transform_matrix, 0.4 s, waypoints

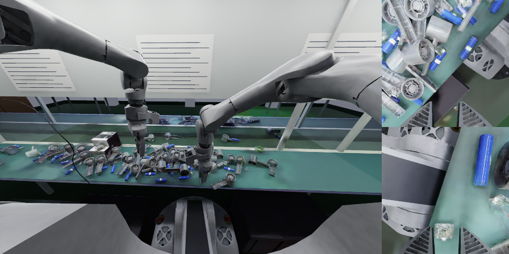R 173 -39 31, 1 0 -100, 97 24 1, 31. L 187 277 212, -9 11 -99, -77 -64 0, 30. Base. Camera -242 25 580, 89 0 -46, 0 -100 0
right matrix: -0.242 0.970 0.006 0.173 0.970 0.242 -0.001 -0.039 -0.002 0.006 -1.000 0.031; gripper: 0.031
left matrix: 0.635 -0.768 -0.086 0.187 -0.760 -0.641 0.109 0.277 -0.138 -0.004 -0.990 0.212; gripper: 0.030
base: 0.000 0.000 0.000

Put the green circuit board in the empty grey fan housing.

right matrix: -0.240 0.971 -0.005 0.168 0.971 0.240 0.001 -0.040 0.002 -0.004 -1.000 0.026
left matrix: 0.635 -0.767 -0.086 0.187 -0.760 -0.641 0.108 0.277 -0.138 -0.003 -0.990 0.212
